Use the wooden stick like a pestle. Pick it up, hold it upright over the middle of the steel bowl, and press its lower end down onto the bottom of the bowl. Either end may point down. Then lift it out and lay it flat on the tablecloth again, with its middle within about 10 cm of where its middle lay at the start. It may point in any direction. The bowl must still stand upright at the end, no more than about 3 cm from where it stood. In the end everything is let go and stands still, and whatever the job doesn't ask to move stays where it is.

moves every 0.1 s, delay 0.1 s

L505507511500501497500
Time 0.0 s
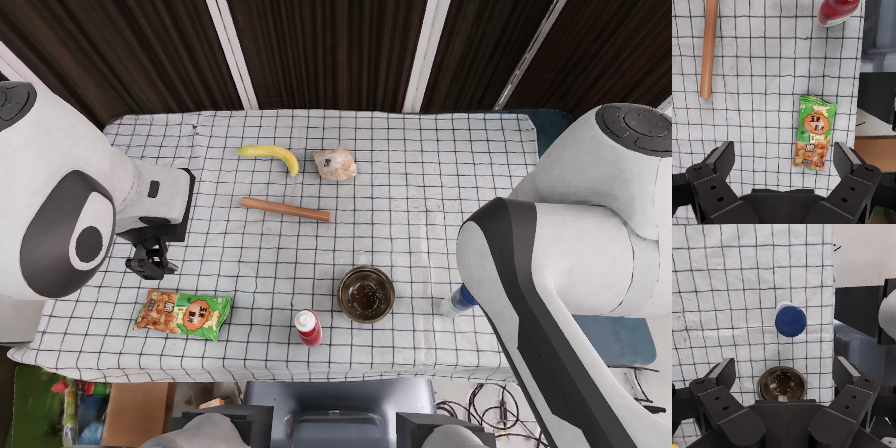C566 R561641294499600497493497400085e555554179 L434635304502600505498505400085e431554183

L511514522499502495500
L514521530498502493491
L514520530498502493491
L513517527499502493489
L512517525499502493500
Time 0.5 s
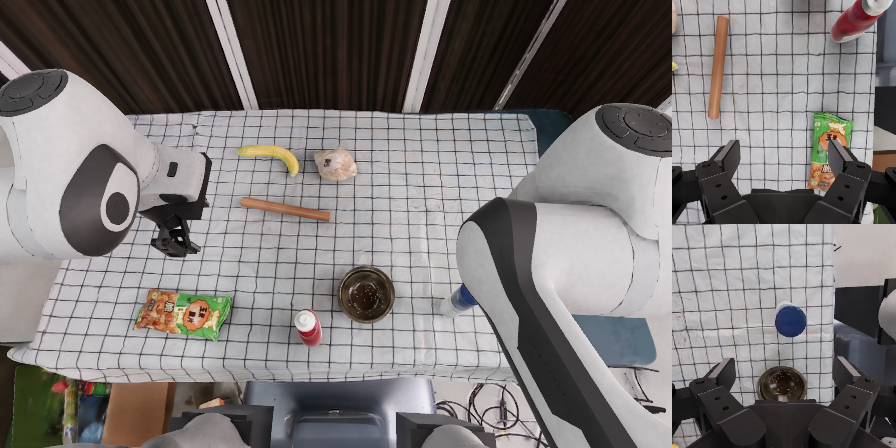C566 R561641294499600497493497400085e555554179 L440643315511599502495503400075e430549198

L513520526499502493492
L512521527499502493500
L512521526499503493492
L512521526499503493500
L512522526499502493492
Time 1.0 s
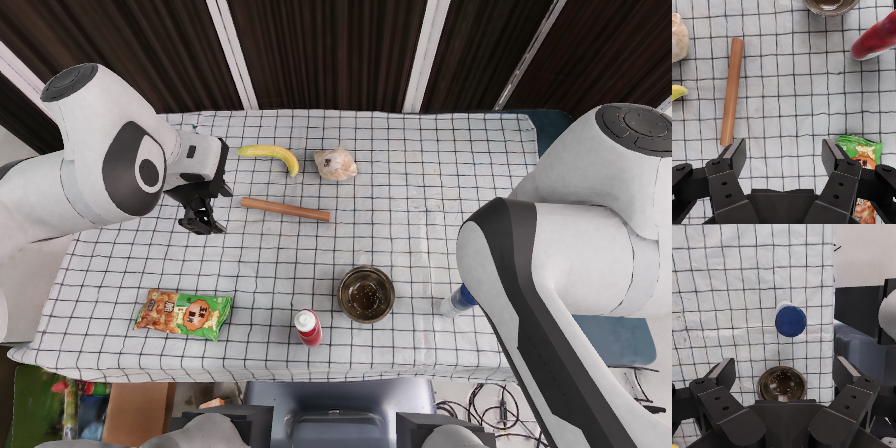C566 R561641294499600497493497400085e555554179 L446654327523597499491501400064e430546217

L512522525499502494500
L512523524499502494493
L511523524499502493500
L511524524499502493500
L510525524499502493500
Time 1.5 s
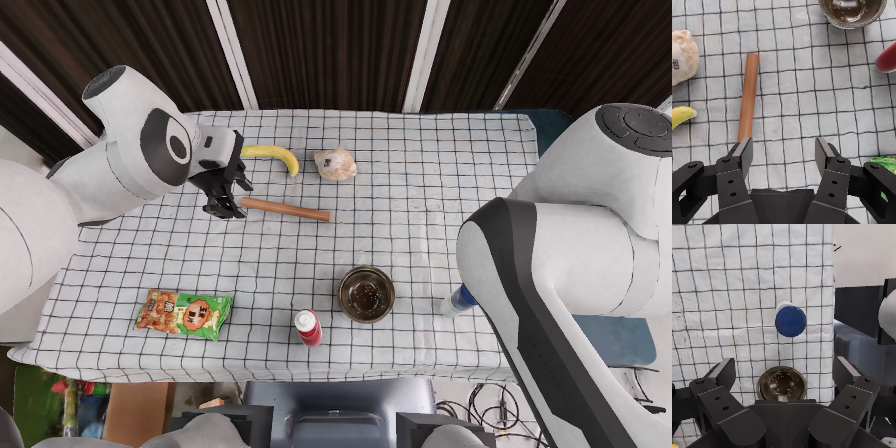C566 R561641294499600497493497400085e555554179 L452666339534594496487500401054e433549237

L511525523499502493500
L510526522499502492500
L509526520499502492500
L509526519499503492500
L506515512499502495500
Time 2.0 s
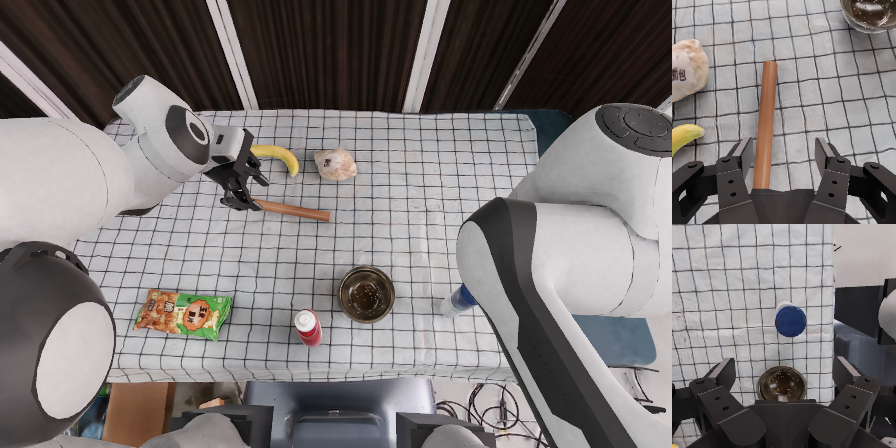C566 R561641294499600497493497400085e555554179 L457680349545589492484500401054e435555256

L505513511499501496500
L505513509500501495500
L505519510499502495500
L503514507499501497500
L503506506500501497500
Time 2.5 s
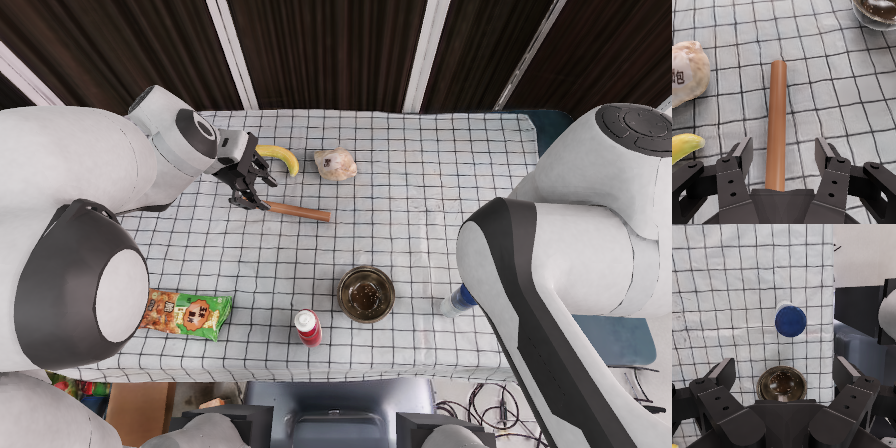C566 R561641294499600497493497400085e555554179 L459689354551585489481499402054e436562266

L503505504
L501510503500500498500
L502510505499500498500
L502507505
L501506504500501498500
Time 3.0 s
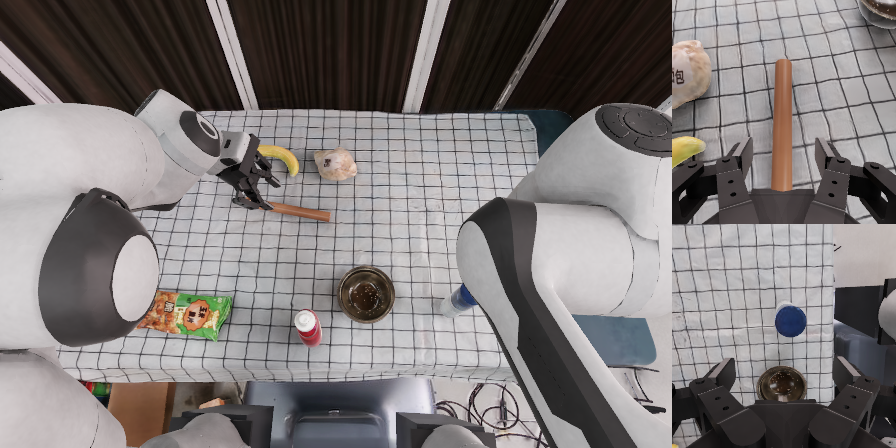C566 R561641294499600497493497400085e555554179 L460692355554583488480499402054e436565270

L501507503
L502506502500500498500
L501503502
hold
hold
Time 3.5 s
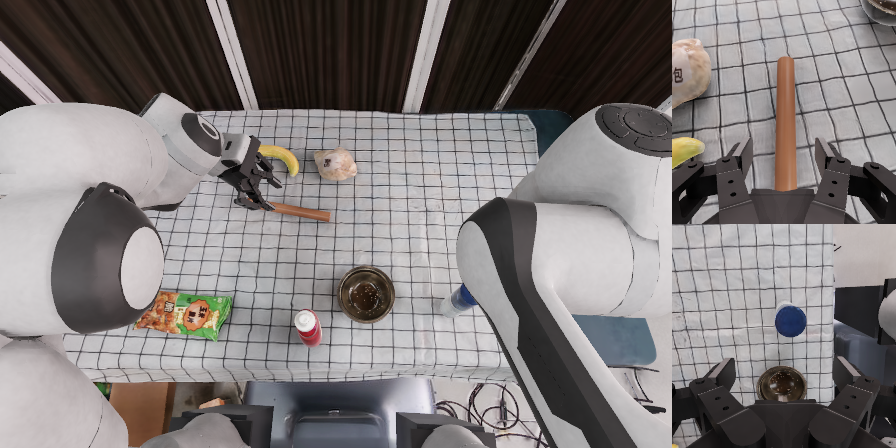C566 R561641294499600497493497400085e555554179 L461695356556582488479500402054e435567273

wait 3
L502509500
L504518499
L504522499
L504518500
L502507501
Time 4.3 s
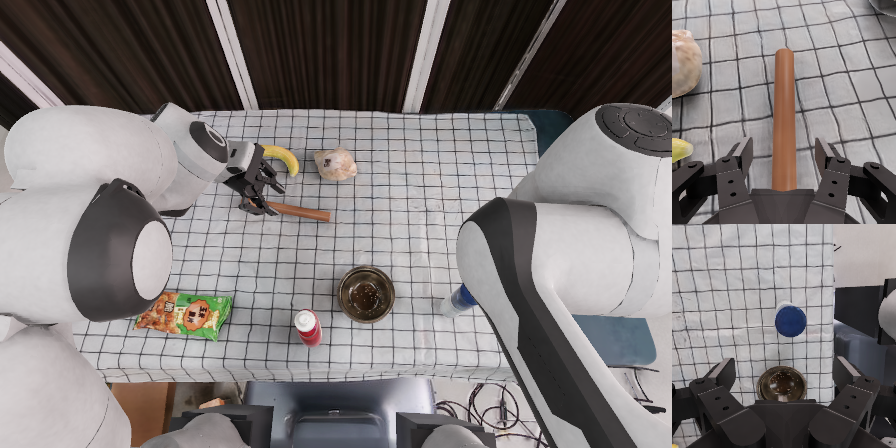C566 R561641294499600497493497400085e555554179 L462701355556582488479500402054e436569275

L502507501
L502509500
L502510500
L501508500
L501506501
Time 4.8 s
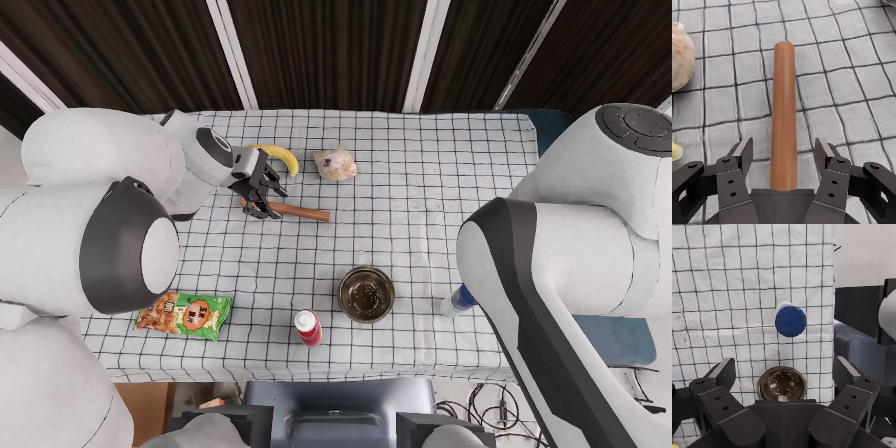C566 R561641294499600497493497400085e555554179 L463705355556582488479500402054e436571277

L501506501
L502507501500500500460
L502507500500500500460
L501505500500500500460
L500503501501500500460
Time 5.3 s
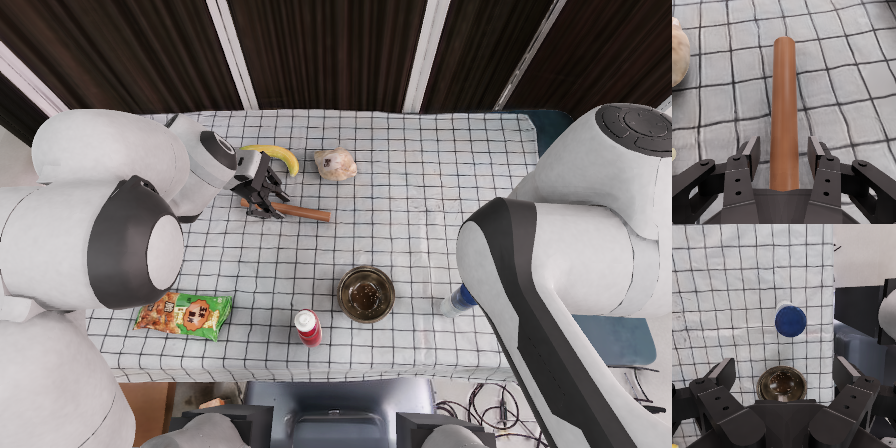C566 R561641294499600497493497400085e555554179 L464708355556582487479499402037e436573279

L499500501501500500467
L500500501500499501476
L500500500500500501478
L500500500500500501478
L499500499500500500478
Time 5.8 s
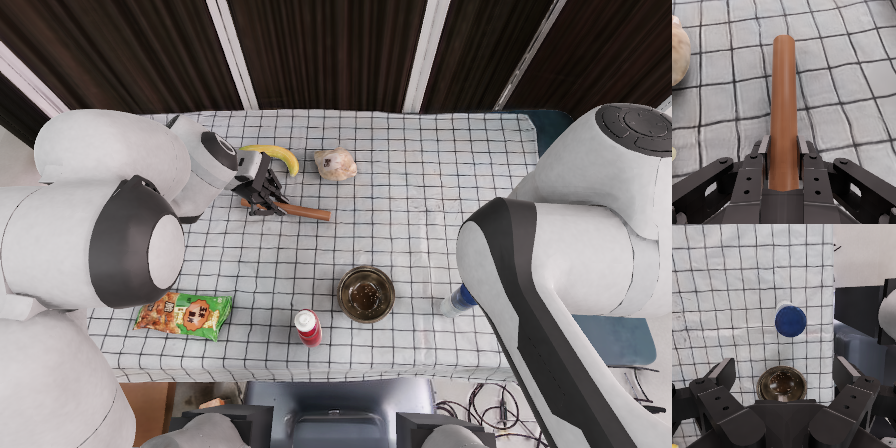C566 R561641294499600497493497400085e555554179 L464708355556582488479500402021e436573279

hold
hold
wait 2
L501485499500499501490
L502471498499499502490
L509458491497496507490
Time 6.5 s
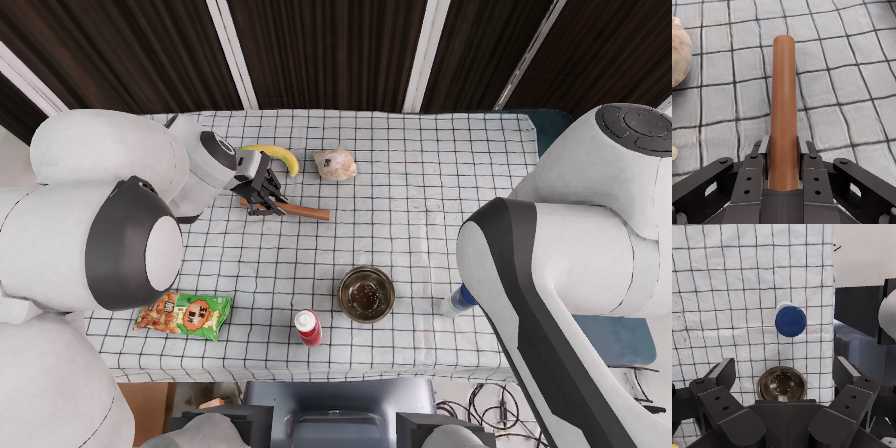C566 R561641294499600497493497400085e555554179 L464705355556582489480500402022e437571277

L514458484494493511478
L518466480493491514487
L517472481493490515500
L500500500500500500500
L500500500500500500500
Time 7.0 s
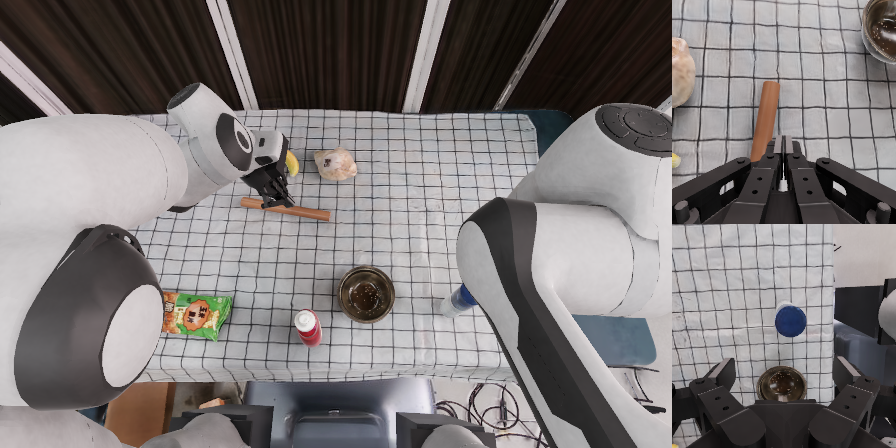C566 R561641294499600497493497400085e555554179 L472687348541590487492489401001e441559262

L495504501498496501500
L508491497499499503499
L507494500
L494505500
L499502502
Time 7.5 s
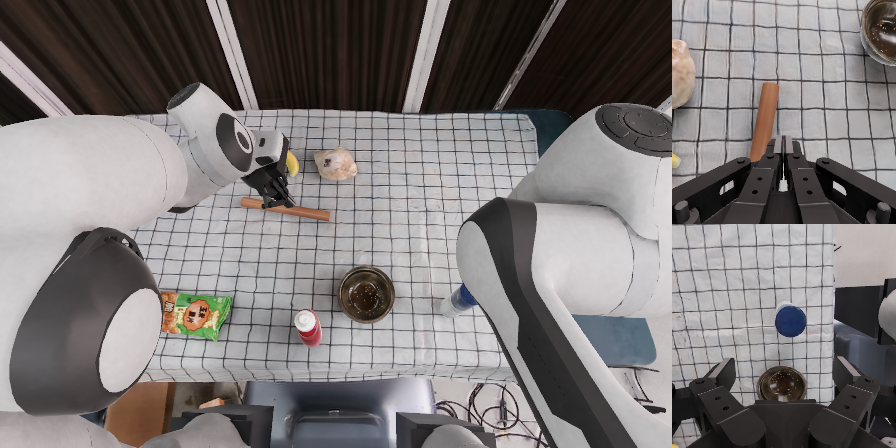C566 R561641294499600497493497400085e555554179 L471688348541590487494488401001e441559261

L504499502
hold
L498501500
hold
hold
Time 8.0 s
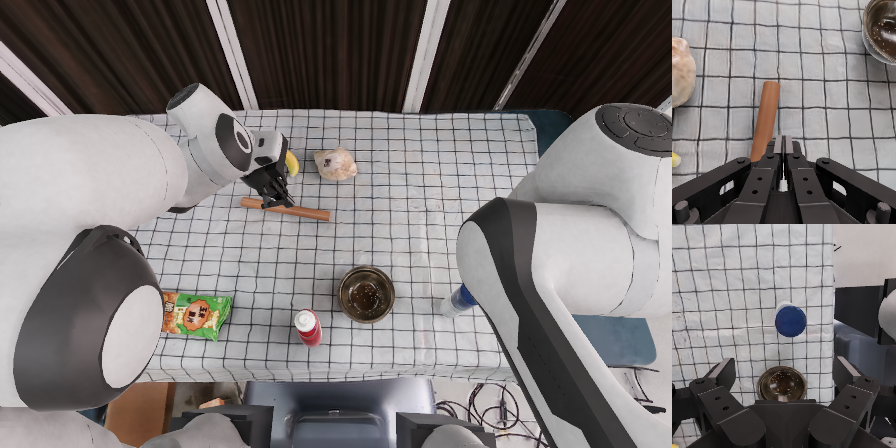C566 R561641294499600497493497400085e555554179 L471688348542590487495488401001e441559262

hold
L492504506502503500540
L484508511504505500540
L486507509502503500540
L490506507502503500540
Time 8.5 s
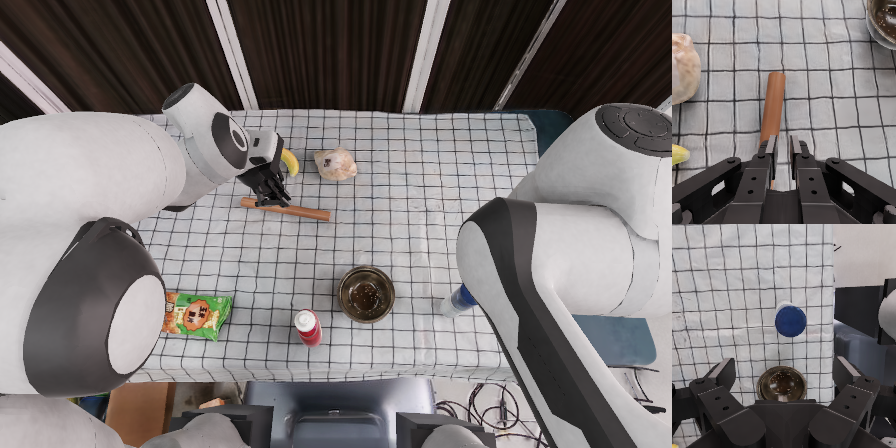C566 R561641294499600497493497400085e555554179 L467690351541590488491491401017e440560264

L493504507503504500533
L489507508503504500524
L491506505502503500515
L495504505502502500507
L497504504502502500500
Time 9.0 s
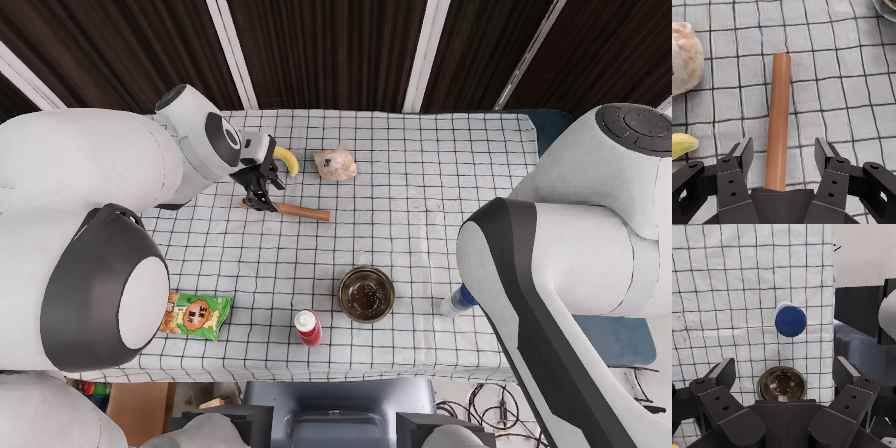C566 R561641294499600497493497400085e555554179 L463692354541591489484496401054e439562267

L495506503502502500500
L495506504502502499500
L496504504502502499500
L496505504502502500500
L498503502
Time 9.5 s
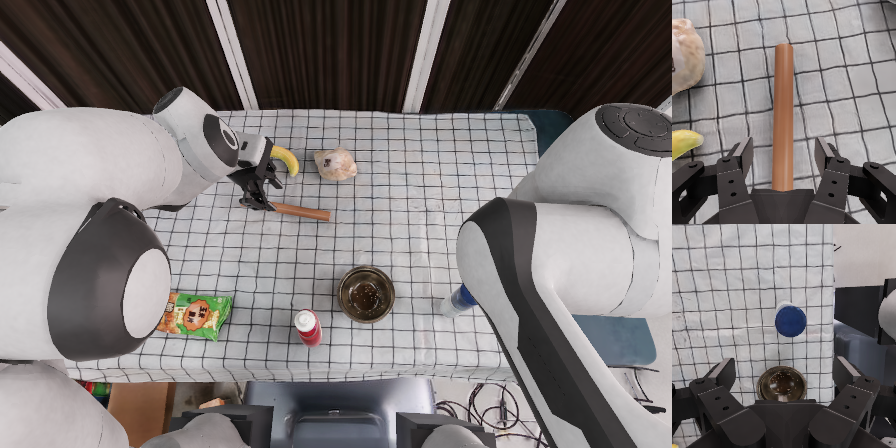C566 R561641294499600497493497400085e555554179 L461695356541591491480499402054e439564268

hold
hold
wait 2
L501508500
L504517499
L505522499
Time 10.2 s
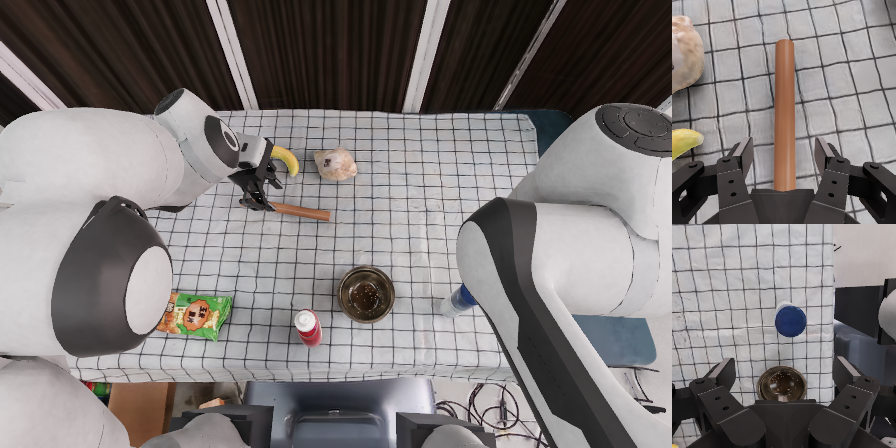C566 R561641294499600497493497400085e555554179 L461697356541591491480500402054e439564269

L505519500
L502508502
L501506501
L502508501
L502509500
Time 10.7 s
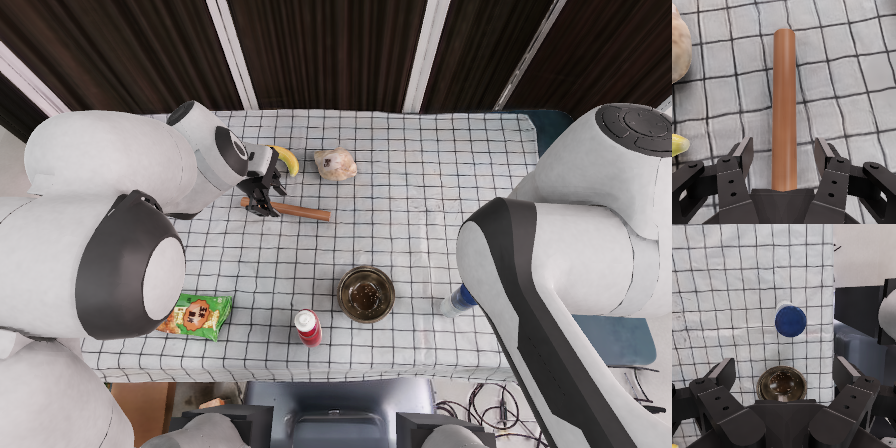C566 R561641294499600497493497400085e555554179 L463703355541591491480500402054e440567273

L502508501
L501507501
L501507501
L502508501500500500460
L502507501500500500460
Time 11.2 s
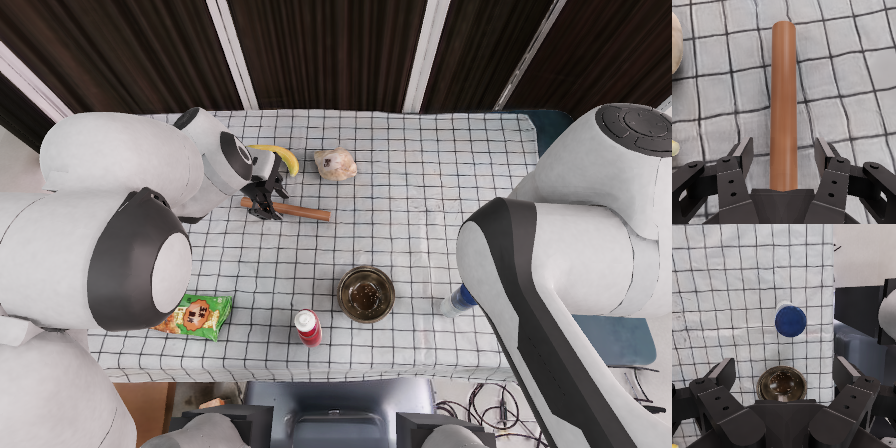C566 R561641294499600497493497400085e555554179 L463707355541591491480500402052e440569275

L501505501500500500460
L500503501500500500460
L500500501500501499467
L500500501500501499476
L500501500500500500478
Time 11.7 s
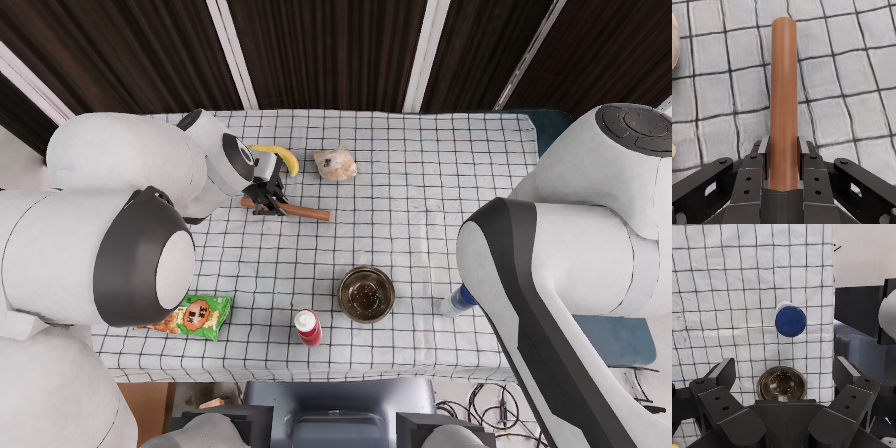C566 R561641294499600497493497400085e555554179 L464709355541591491479499402022e441570276

L500501501500500500478
L501501500500500500479
hold
hold
L501486499500499501490
L502471497499499502490
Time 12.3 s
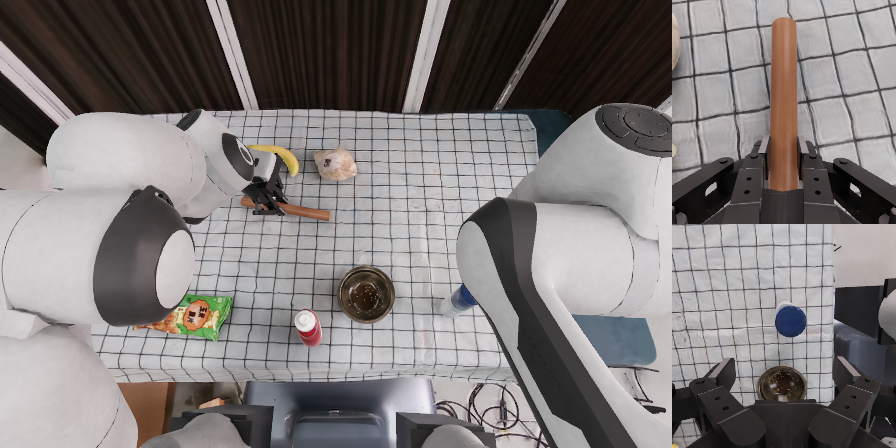C566 R561641294499600497493497400085e555554179 L464708356541591491480499402021e441569274

L508457490497496507490
L511455483494493511490
L516464479493491515490
L515470479492491515490
L513475479493491516490
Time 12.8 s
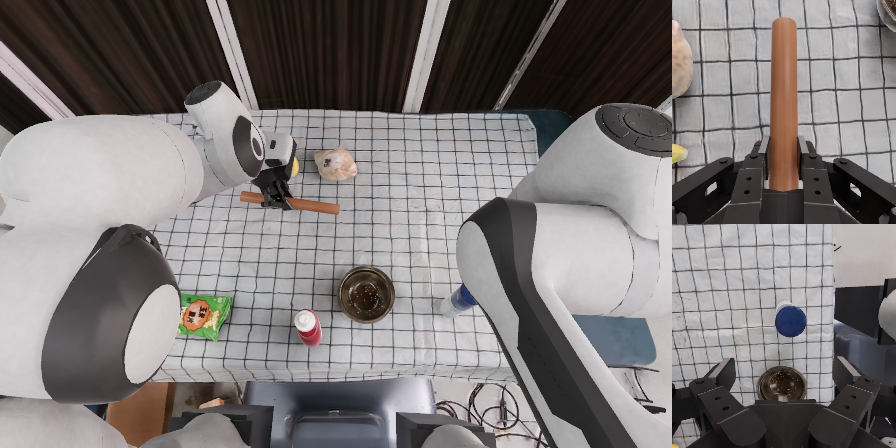C566 R561641294499600497493497400085e555554179 L470690349527595487492489401021e444560262

L513477479493490516490
L515479479493490516490
L515480480493490515490
L514481482493490515490
L514482482493491515490
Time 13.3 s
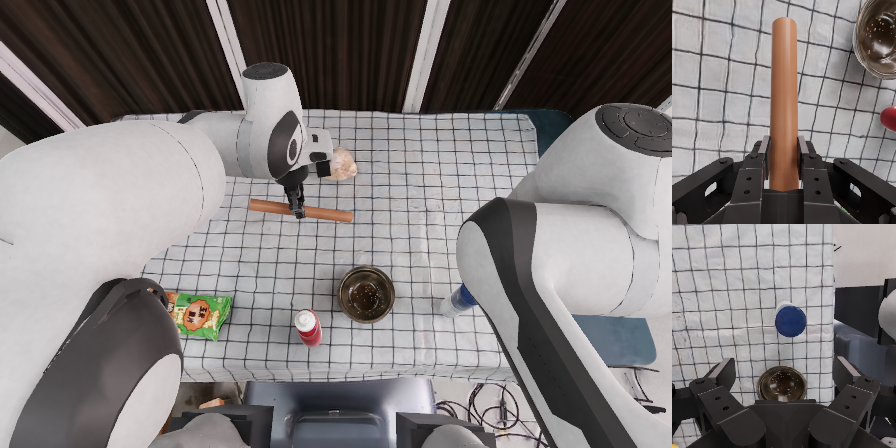C566 R561641294499600497493497400085e555554179 L479679339504597477515477404021e448556255

L515483481493491515490
L515484482493490516490
L515486482493490516490
L516486483493491515490
L516487483493491515490
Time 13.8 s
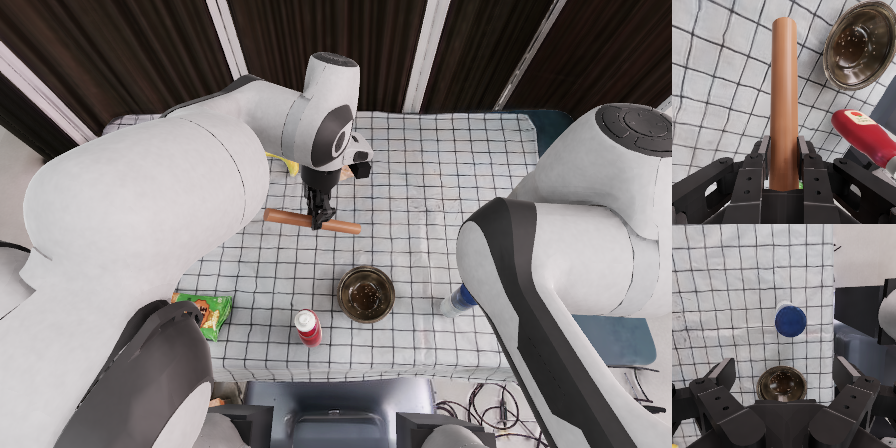C566 R561641294499600497493497400085e555554179 L488671328484592463539472412021e454558254

L516487483493491515490
L517488483493491515490
L516488483493490515490
L516489482493490515490
L518491482493490515490
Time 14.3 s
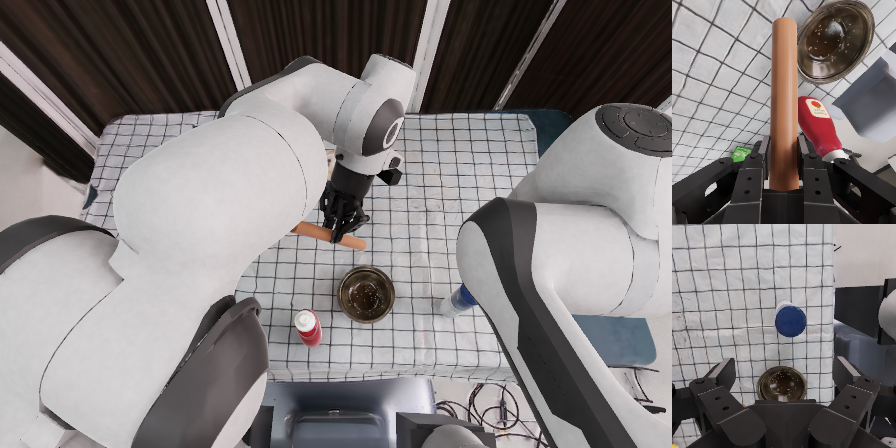C566 R561641294499600497493497400085e555554179 L497666318468579448560474425021e463564259

L519493482493490515490
L518494483493490515490
L517496483493490515490
L518497482493490514490
L517500484494491513490
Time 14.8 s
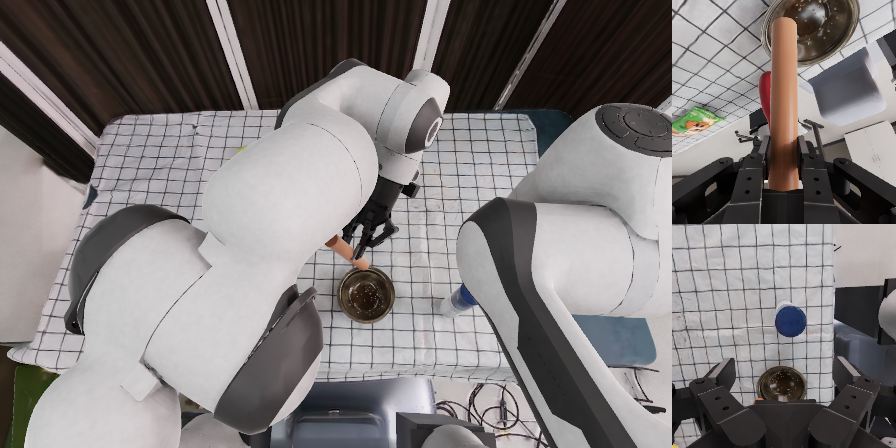C566 R561641294499600497493497400085e555554179 L506664307460561432579484440021e472574265

L514500488495493511490
L510500490496494509490
L506499495498496505490
L504500496498497504490
L504500496498497505490
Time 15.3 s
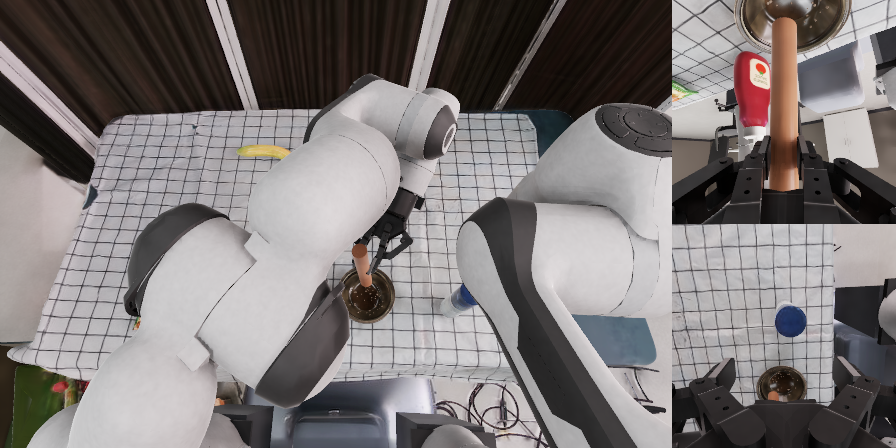C566 R561641294499600497493497400085e555554179 L512665302459549423586493450021e477582269

L505502495498497505490
L505503496499498504490
L504500496499498504490
L504500496498497504490
L504501496498497504490
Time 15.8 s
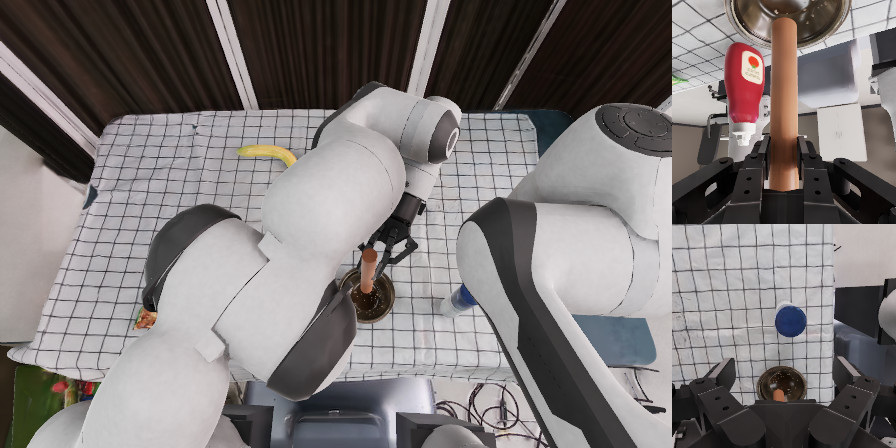C566 R561641294499600497493497400085e555554179 L514666299460544420589498454021e479585270

L502500498499499503490
L501498501
L500497501
L498498501
L498499501
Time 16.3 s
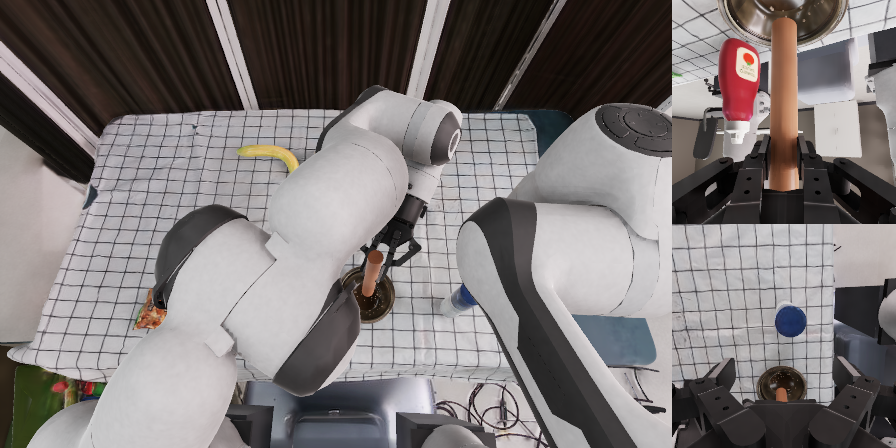C566 R561641294499600497493497400085e555554179 L515667298460541418589499455021e480588271

L498499501
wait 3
L502507500
L504516500
L505521500
L505519500
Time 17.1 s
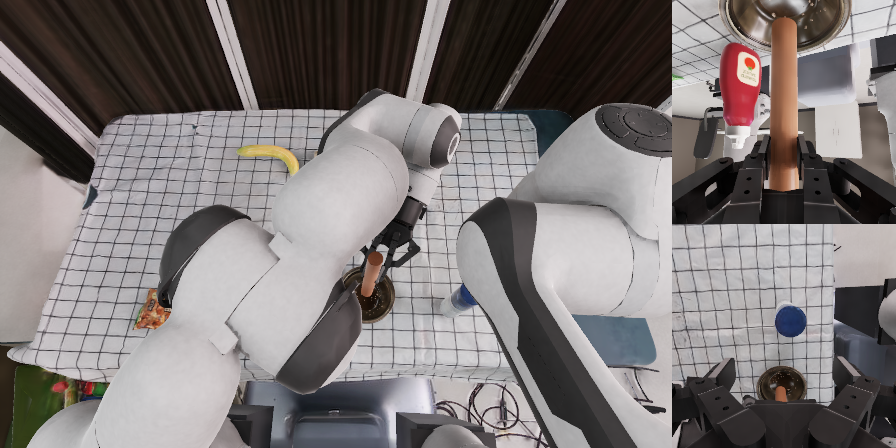C566 R561641294499600497493497400085e555554179 L516670298459541419589500455021e481589272

L504513501
L503512501
L502512500
L502512500
L502510500
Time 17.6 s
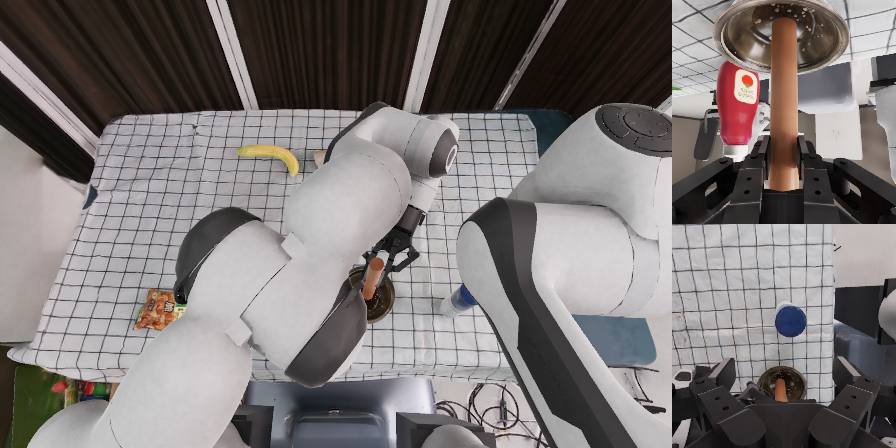C566 R561641294499600497493497400085e555554179 L517677298459541419589500455021e482593273

L502509500
L501506500
L502509500
L502512500
L502512500
L502515500
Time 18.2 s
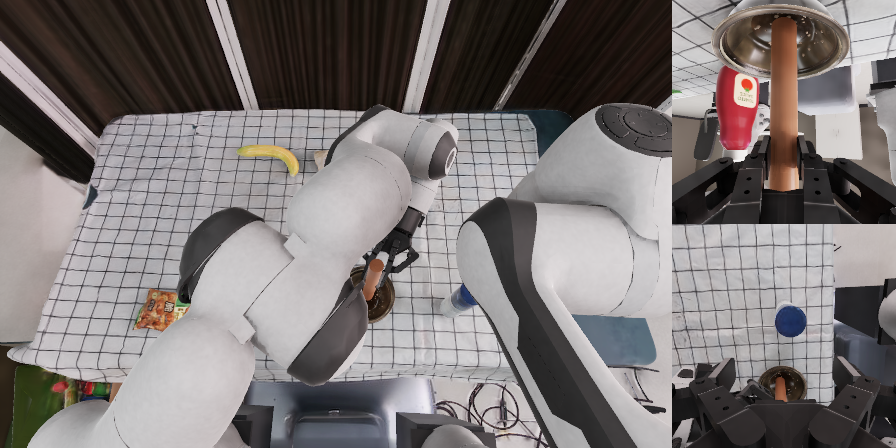C566 R561641294499600497493497400085e555554179 L517679298459541419589500455021e483594273

L502518500
L502517501
L502517501
L502517501
L502517501
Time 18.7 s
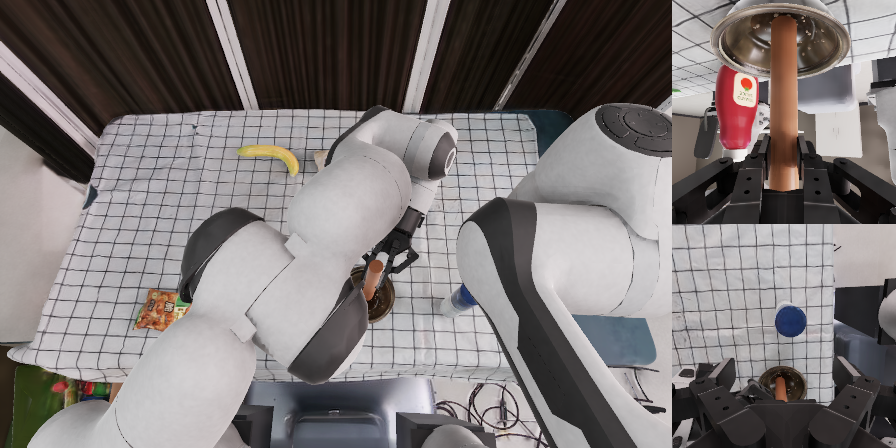C566 R561641294499600497493497400085e555554179 L517679298459540418589500455021e482594273

L502517501
L502517501
L502517501
L502517501
L502498501
L502480501
L497464506503502495490
L491456509504504492490
L483473514506507489490
L480489516506509487490
L480500517507510486490
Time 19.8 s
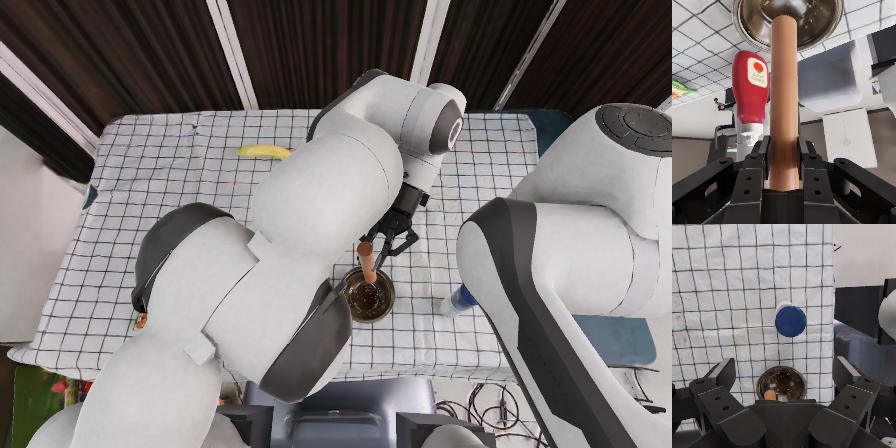C566 R561641294499600497493497400085e555554179 L513663304459551425585491448021e477582269

L481499517507509486490
L480500517508509486490
L479504518507510486490
L480507518507510486490
L481508517507509486490
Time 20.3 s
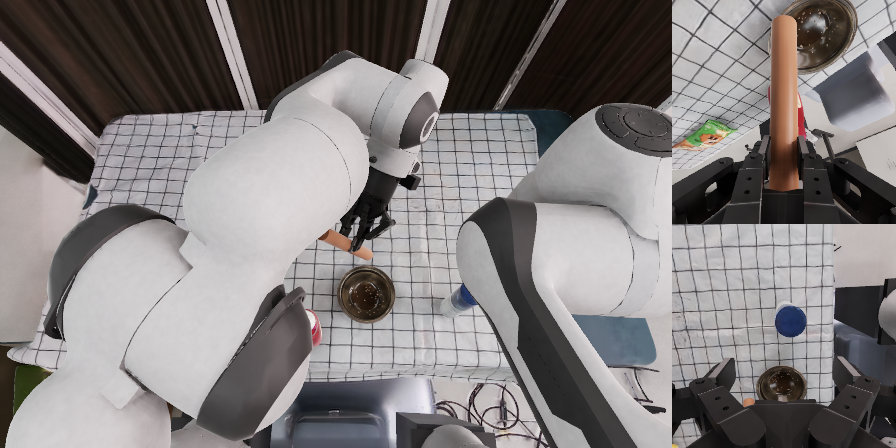C566 R561641294499600497493497400085e555554179 L503663314463570440570479432021e468570263

L481509517508509485490
L480509517508510485490
L480511517507510486490
L481512517507510486490
L482513518507509486490
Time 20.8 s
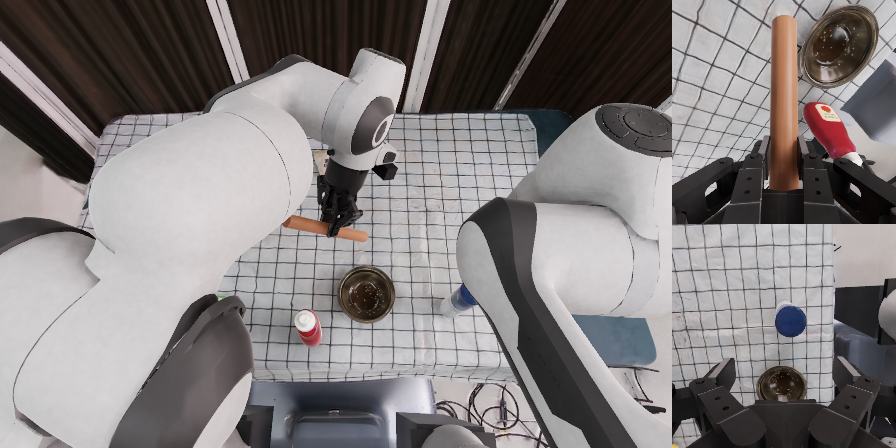C566 R561641294499600497493497400085e555554179 L494668324474586455550472418021e459561257

L482513518508509486490
L482513517507509485490
L483514517507509485490
L482515517507509485490
L483515518508510485490
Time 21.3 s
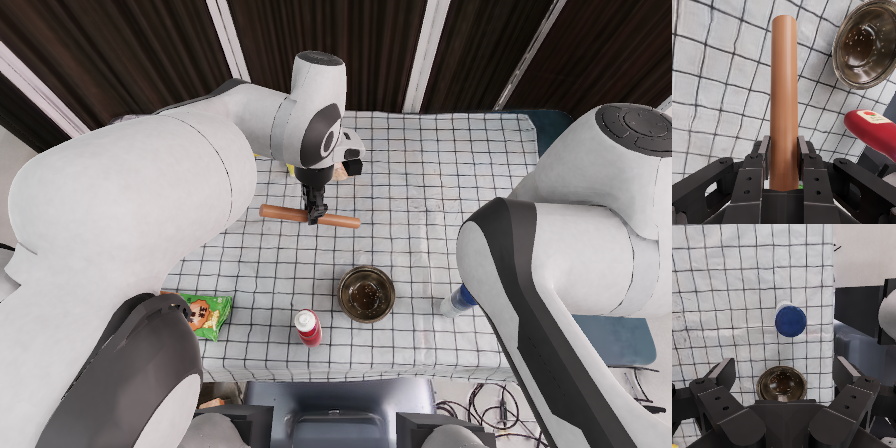C566 R561641294499600497493497400085e555554179 L484674334491595470527473408021e451557254

L483516517507510485490
L483517517507509485490
L483518518507509485490
L484521519507509485490
L485523518507509486490
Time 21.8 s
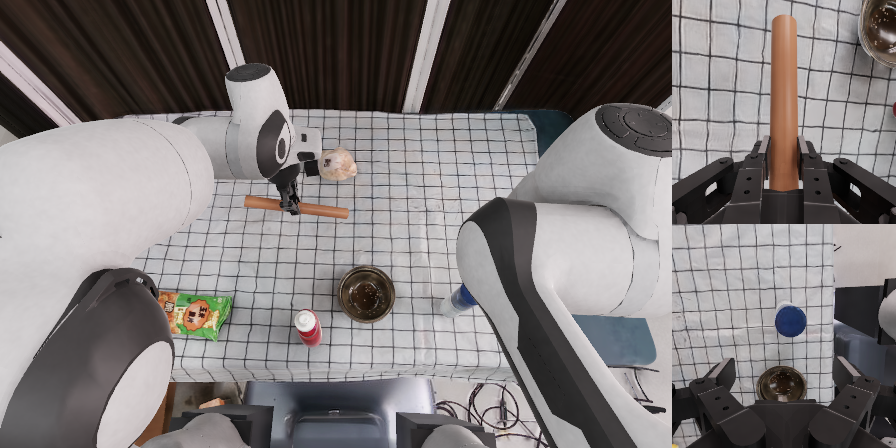C566 R561641294499600497493497400085e555554179 L474682343513598482504481402021e445557256

L486523519507509486490
L486524517507508486490
L487525516506507487490
L489525514505506490490
L493523512504505492490
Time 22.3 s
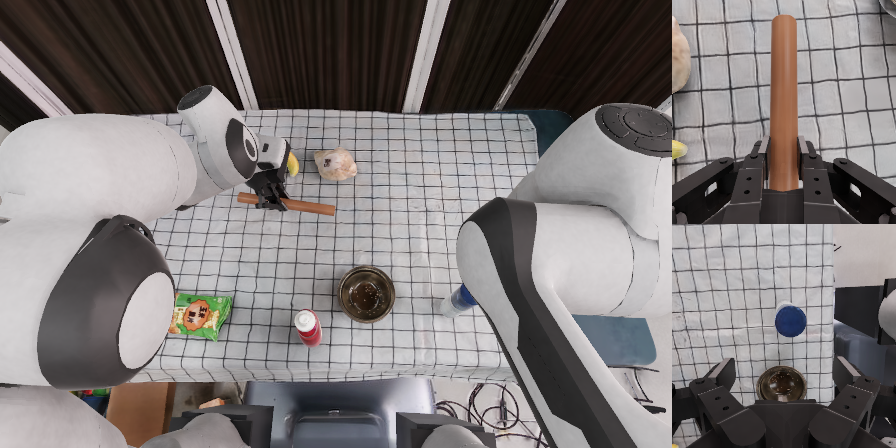C566 R561641294499600497493497400085e555554179 L466695352533594489485493401021e441562265

L498513508503502495490
L498512505502501497490
L498512504502502497490
L498513504501501497490
L497512504
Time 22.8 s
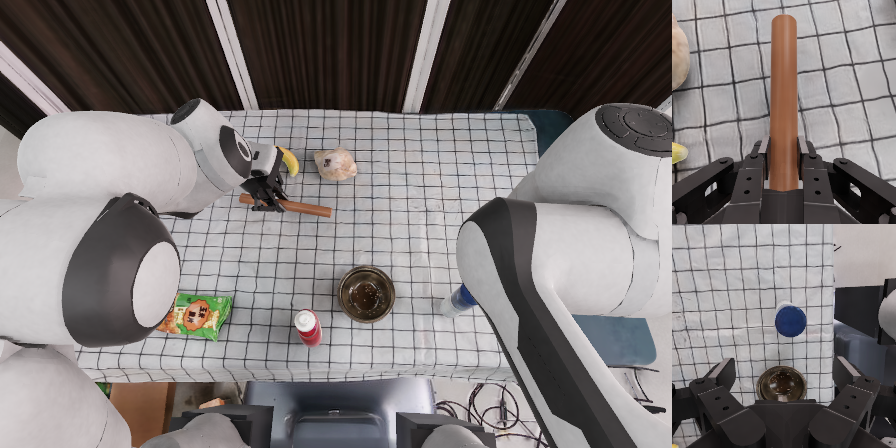C566 R561641294499600497493497400085e555554179 L464702354540591490480498402021e439566272

L500508503
L502508502501500499490
L500508501
L499507501
L500506501
